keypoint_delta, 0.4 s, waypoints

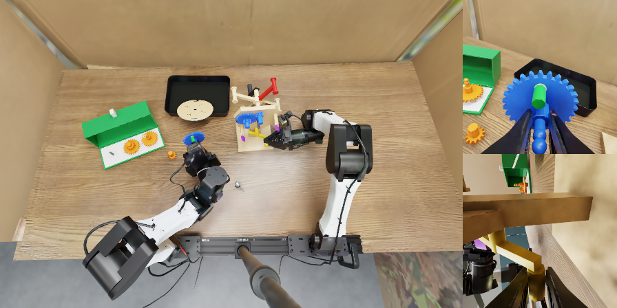R 124 829 337, -97 23 -8, 23 97 2, 14. L -123 726 283, -35 15 92, 91 -17 38, 16. Camera 893, -1 94 33, 100 1 0

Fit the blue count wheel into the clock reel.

R500500500503514500497486500 L634508473533472506556459526
